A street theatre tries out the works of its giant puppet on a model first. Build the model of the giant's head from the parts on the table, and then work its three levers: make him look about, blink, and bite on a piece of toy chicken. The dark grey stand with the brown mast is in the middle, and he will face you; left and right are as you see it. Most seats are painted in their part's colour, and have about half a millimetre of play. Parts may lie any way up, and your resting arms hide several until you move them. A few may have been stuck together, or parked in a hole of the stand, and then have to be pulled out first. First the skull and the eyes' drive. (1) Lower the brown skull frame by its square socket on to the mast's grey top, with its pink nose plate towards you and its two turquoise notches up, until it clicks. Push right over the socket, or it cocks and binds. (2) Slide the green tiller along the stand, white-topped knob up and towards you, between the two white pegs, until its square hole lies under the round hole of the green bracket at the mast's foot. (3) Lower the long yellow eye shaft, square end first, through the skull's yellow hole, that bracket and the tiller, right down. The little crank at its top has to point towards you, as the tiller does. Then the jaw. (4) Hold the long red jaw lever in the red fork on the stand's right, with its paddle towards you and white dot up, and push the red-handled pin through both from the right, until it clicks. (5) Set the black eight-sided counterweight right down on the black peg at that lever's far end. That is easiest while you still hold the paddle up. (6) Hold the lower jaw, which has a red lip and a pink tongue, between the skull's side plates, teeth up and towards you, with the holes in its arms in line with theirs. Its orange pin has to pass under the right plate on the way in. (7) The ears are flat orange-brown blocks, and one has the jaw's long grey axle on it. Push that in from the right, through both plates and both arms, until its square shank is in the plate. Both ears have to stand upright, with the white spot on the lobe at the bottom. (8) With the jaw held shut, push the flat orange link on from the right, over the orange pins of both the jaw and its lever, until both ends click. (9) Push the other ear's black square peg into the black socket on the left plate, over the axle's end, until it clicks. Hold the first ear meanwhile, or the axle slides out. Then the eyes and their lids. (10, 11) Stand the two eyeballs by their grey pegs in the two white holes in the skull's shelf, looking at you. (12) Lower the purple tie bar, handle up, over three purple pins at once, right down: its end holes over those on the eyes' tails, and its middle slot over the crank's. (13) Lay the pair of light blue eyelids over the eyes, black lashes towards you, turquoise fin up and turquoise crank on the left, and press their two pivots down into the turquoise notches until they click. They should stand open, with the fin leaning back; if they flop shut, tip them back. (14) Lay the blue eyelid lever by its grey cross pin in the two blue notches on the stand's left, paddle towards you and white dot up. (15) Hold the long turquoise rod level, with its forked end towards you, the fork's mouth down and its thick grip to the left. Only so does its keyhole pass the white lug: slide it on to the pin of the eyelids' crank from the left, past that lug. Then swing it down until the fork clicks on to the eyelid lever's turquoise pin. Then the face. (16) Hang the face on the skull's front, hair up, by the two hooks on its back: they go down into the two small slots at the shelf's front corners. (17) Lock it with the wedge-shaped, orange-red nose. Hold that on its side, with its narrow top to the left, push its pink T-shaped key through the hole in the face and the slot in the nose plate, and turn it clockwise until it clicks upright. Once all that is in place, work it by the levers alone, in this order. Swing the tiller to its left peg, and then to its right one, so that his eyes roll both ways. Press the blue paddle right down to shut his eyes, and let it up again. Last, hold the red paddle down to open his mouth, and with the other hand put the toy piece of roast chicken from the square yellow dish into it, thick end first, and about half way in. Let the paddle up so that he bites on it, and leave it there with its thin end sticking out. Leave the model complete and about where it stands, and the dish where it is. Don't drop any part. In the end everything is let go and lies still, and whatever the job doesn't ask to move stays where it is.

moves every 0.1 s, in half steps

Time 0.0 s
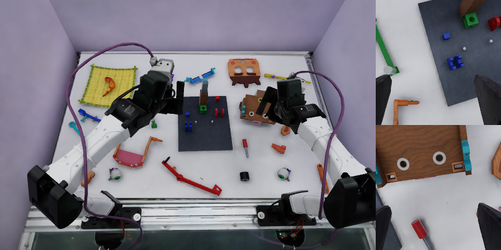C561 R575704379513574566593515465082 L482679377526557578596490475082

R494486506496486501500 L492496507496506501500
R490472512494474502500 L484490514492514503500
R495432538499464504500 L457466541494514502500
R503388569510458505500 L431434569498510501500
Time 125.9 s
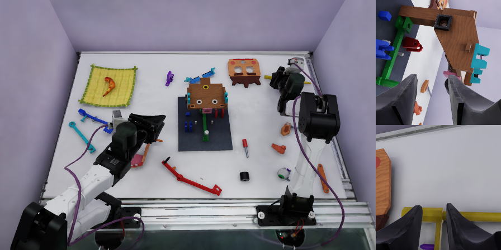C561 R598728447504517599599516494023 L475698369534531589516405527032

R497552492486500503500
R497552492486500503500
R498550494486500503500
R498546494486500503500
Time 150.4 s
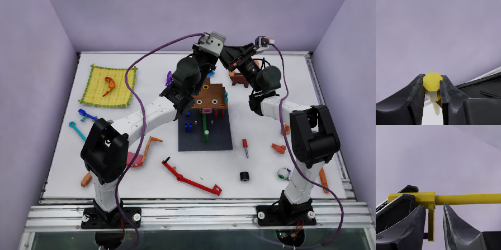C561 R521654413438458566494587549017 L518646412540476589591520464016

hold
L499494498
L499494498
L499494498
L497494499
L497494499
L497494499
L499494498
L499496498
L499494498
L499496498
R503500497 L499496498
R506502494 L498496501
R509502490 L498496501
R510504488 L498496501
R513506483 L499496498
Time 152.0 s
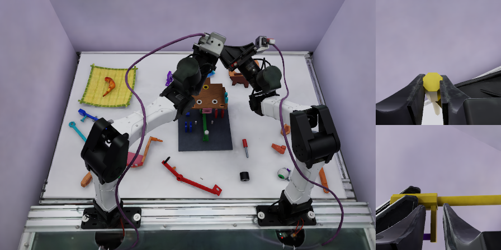C561 R521654413438458566494587550017 L518647412540477589591520464016

R513508478502498499500 L499496498
R519514470 L499496498
R523510464 L499496498
R523508462 L500496500
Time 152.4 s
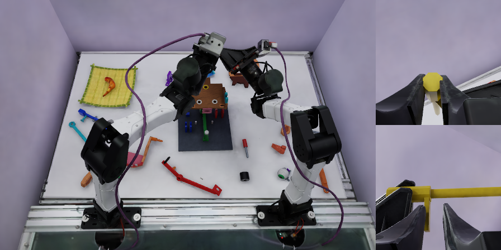C561 R524657412439458567495587549017 L518647412540477589591520464016

R518504462 L500496500
R515504465 L498496501
R511508466500494500500 L500496500
R512510468
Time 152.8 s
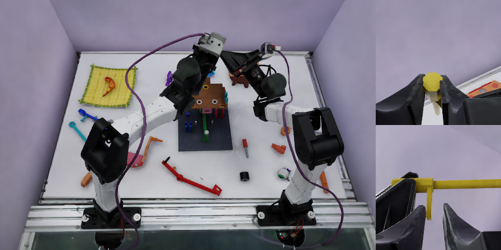C561 R526658410439458567495586550017 L518647412540477589591520464016

R512510468 L499496498
R511506471498496501500
R508504474
R505502477
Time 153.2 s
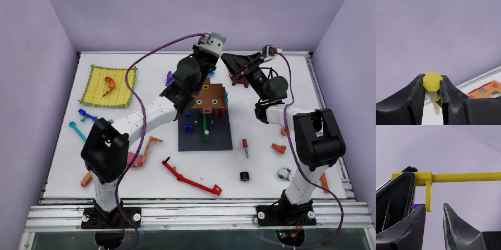C561 R528659409439458567495587550017 L518647412540477589591520464016

R503500480
R503502480
R502502482
R503500484
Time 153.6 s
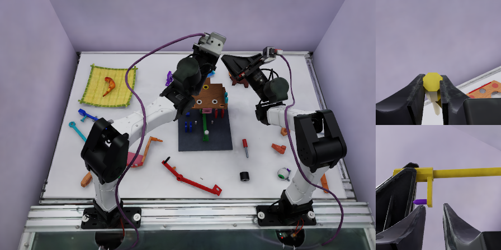C561 R528659407439458567495587549017 L518647412540477589591520464016

R500498489
R500502494
R499504498
R498504501
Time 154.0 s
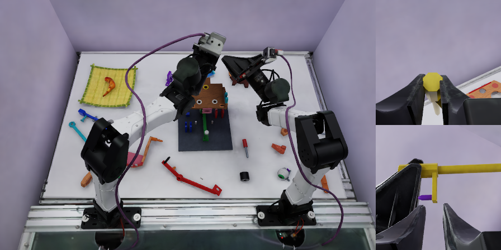C561 R528659406438458566494587549017 L518647412540477589591520464016

hold
hold
hold
hold
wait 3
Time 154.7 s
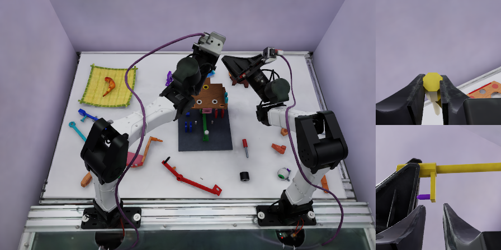C561 R528659406438458566494587549017 L518646412540476589591520464016

hold
hold
R510506509504508482540 L515520499477514513490
R521508516510516462540 L526542497454528525490
R545490514520526444540 L523516487444536527490
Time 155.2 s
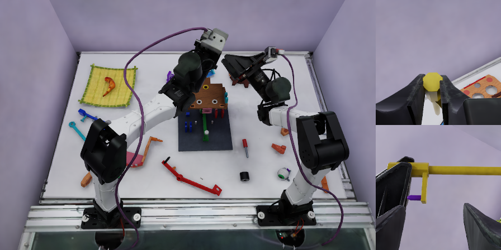C561 R530660407437462568502586551057 L520645412546484588588521458016

R564464507531534433527 L508494480440538524490
R577446496539536424522 L492496473443532518490
R579440491543538419511 L487512469441530515490
R586434480549546412500 L492546471444526516490
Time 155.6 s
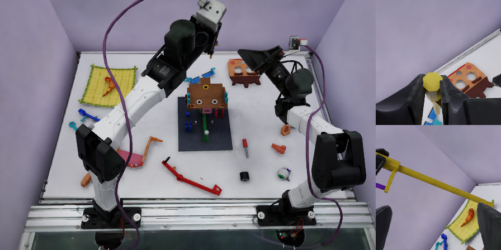C561 R542650405439467572537569562081 L518631409558499582581515443016

R592430473557554410500 L498568475446522515490
R551466454554552413500 L502586482448520514490
R508502440551548418500 L506598487450518514490
R459570440536540430500 L505594496454514514490
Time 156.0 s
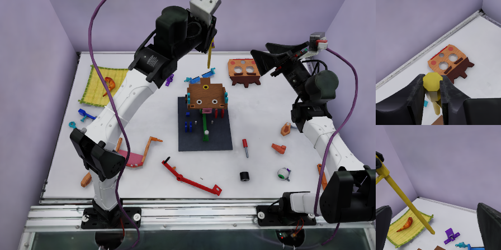C561 R549639394444466575570528565081 L516631404564513576575507435016

R433630450523534439500 L502582499460512512490
R436660457514534444500 L506568504469508509490
R448658455513536448500 L506562506477506506490
R463640437518532449500 L510562509481504507490
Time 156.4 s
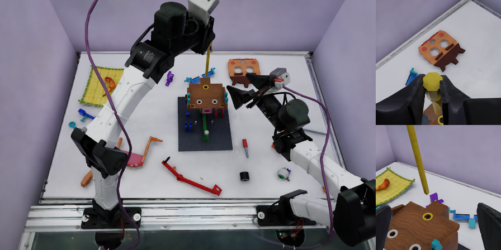C561 R535665382441479578579505561081 L515633403566520572573503432016

R472618421523526451500 L511560513483502506490
R488604419524520455500 L510556516486502507490
R496598425522518456500 L508556516486500507490
R506576445519516464500 L508550516487500507490
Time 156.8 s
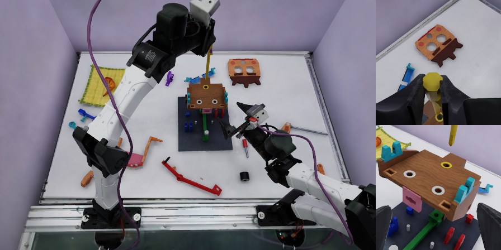C561 R530684367439487578579483559081 L516637404566524571573501431016

R507552461518512472500 L504534511491500503490
R512522485514512485500 L501514504
R512504498510510492500
R510496505507508495500 L499490498
